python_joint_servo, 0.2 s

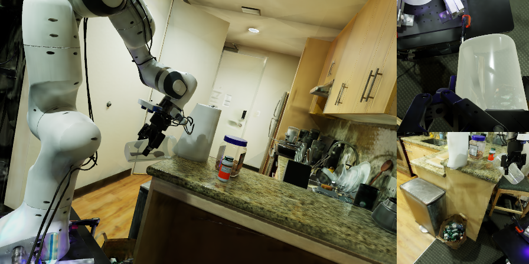R joints 6 -15 8 -139 12 102 17, 324 128 69, -38 7 -92, 16 99 0, 82. Camera -211 -669 341, 71 69 -15, 70 -66 26
arm.servo_j([0.103, -0.263, 0.146, -2.420, 0.203, 1.776, 0.301])
arm.gripper.move(0.082)

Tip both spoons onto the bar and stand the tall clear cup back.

arm.servo_j([0.101, -0.083, 0.137, -2.248, 0.237, 1.606, 0.313])
arm.gripper.move(0.042)
